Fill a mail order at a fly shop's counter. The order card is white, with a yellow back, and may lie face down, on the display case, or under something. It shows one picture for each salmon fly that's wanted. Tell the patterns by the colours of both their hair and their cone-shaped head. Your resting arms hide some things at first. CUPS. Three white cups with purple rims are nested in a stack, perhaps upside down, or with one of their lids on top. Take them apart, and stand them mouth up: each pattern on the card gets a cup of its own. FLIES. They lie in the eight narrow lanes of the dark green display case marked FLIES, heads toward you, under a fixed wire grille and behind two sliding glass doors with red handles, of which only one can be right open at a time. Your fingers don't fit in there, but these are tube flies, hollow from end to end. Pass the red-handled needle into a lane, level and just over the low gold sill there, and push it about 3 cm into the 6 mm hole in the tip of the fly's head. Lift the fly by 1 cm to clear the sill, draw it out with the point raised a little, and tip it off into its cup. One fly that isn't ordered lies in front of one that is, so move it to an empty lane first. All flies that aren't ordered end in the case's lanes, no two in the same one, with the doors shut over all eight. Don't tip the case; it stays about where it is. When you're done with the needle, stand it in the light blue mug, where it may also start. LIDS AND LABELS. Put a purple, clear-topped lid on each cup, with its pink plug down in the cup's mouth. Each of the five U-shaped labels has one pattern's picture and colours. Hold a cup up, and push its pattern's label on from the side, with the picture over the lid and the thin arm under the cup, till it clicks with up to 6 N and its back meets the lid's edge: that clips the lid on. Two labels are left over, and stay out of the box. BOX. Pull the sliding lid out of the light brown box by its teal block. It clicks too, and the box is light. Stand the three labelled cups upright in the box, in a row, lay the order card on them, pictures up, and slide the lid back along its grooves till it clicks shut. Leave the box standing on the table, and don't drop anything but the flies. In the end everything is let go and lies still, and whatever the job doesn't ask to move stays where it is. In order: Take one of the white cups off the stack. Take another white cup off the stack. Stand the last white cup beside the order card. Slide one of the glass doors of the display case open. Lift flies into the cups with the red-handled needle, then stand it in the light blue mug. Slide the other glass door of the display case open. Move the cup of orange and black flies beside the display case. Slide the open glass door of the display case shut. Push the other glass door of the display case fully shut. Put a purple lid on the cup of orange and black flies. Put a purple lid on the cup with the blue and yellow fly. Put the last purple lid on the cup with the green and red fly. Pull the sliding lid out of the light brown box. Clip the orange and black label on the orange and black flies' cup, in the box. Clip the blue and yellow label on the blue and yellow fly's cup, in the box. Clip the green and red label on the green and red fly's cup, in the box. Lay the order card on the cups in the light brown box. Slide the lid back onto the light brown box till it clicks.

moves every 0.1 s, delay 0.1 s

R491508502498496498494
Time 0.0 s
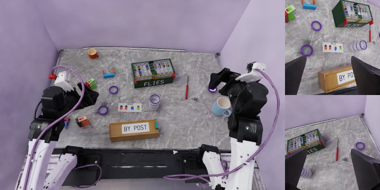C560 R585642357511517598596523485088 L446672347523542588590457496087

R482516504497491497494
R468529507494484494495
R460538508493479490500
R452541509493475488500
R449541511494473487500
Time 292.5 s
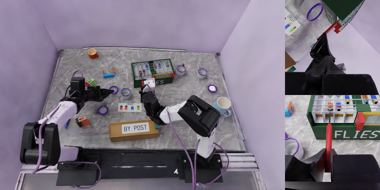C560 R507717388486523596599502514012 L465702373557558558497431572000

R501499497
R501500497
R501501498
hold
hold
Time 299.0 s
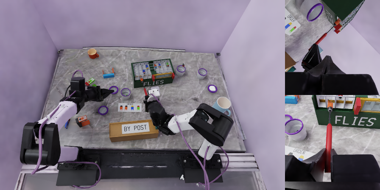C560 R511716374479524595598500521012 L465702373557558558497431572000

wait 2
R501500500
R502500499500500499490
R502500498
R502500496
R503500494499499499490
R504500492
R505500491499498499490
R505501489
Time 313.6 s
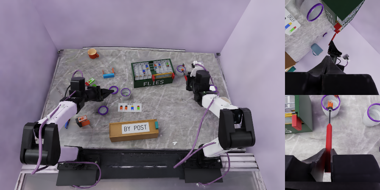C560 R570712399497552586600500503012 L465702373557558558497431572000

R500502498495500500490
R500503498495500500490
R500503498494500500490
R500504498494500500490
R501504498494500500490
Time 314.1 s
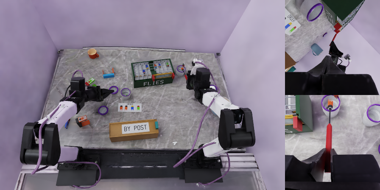C560 R570710400498554584600499503012 L465702373557558558497431572000

R501506498494500500490
R501507497493500500490
R500507498492500500490
R500508498492500499490
R500509499491500499490
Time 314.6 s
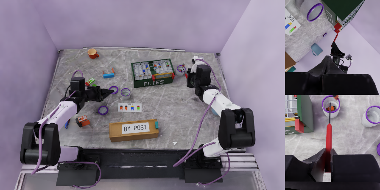C560 R570707400498556583600499503012 L465702373557558558497431572000

R501512498490500499490
R500514498489500499490
R501514498488500499490
R501514498488500499490
R500514498488500499490
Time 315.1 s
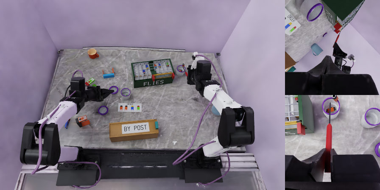C560 R570704402498561580600499503012 L465702373557558558497431572000

R501514497488500499490
R501514497488500499490
R501516496490500499490
R501517495491500500490
R501519494493500500490
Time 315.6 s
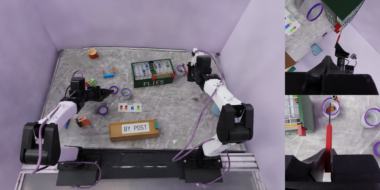C560 R570703403498565576600499503012 L465702373557558558497431572000

R501518495493500500490
R501516496494500500490
R501516496494500500490
R500514497495500500490
R500508498
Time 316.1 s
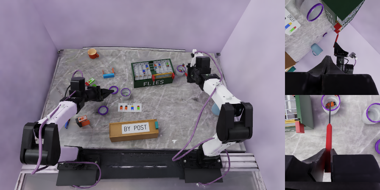C560 R570707402499569572600499503012 L465702373557558558497431572000

R499502499
hold
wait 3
R500496503498500500490
R500493505495500500490
R500490508492500499490
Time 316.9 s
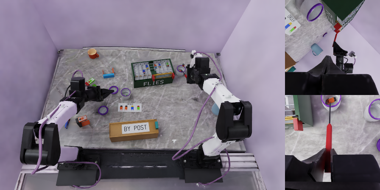C560 R570707402498570571600499504012 L465702373557558558497431572000

R500491506488500499490
R500496502485500499490
R501499499483500498490
R500501496483500498490
R500502494483500498490
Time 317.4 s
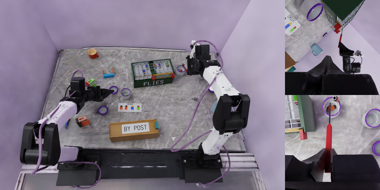C560 R569700409499577564600499504012 L465702373557558558497431572000

R501503492484501498490
R502503491486501498490
R503506490489501499490
R503508489492501499490
R502509490494501499490
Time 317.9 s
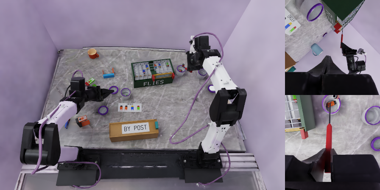C560 R569698410499583555600498504012 L465702373557558558497431572000

R501507493495500499490
R501506495496500499490
R502506496497500499490
R501505497
R501503498
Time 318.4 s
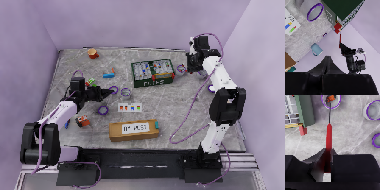C560 R570700408499585552600498504012 L465702373557558558497431572000

R501503498
R501502499
R501502499
R500502499
R500502499
R500502499
R501502499
R501502499
R500502499
R500502499
R500502499
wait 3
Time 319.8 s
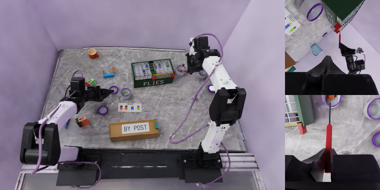C560 R570700408500586552600498504012 L465702373557558558497431572000

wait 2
R500487495
R501475488
R494465494507498500490
R487454503515496500490
R477447518525494500490
R467446528532492500490
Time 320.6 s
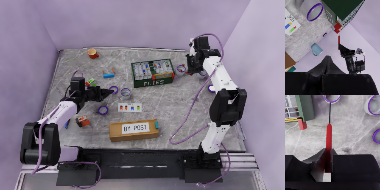C560 R568696406499584554600498505012 L465702373557558558497431572000

R463450532536492500490
R463453534537492500490
R465448532539493501490
R465438531541494502490
R465429525542494504490
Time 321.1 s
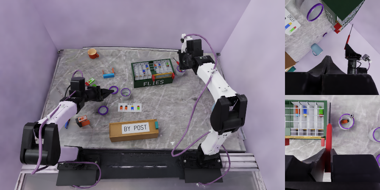C560 R555690412491566575599496515012 L465702373557558558497431572000

R465423520543495505490
R466421511543495507490
R468421504542496508490
R467425494541496509490
R466427487540497511490
